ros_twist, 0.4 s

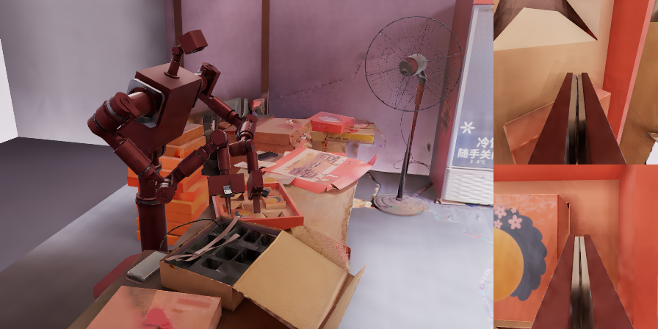R 368 -202 71, 23 -33 -91, -87 -49 -4, 0. L 464 -140 64, 31 -62 -72, 37 -62 69, 0. Camera 977 -1679 846, -32 88 -34, 94 34 0

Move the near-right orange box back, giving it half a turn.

right_twist: {linear: {x: 0.001, y: 0.000, z: -0.008}, angular: {x: 0.00, y: 0.00, z: 0.00}}
right_gripper: {position: 0.000}
left_twist: {linear: {x: 0.000, y: 0.000, z: -0.010}, angular: {x: 0.00, y: 0.00, z: 0.00}}
left_gripper: {position: 0.000}
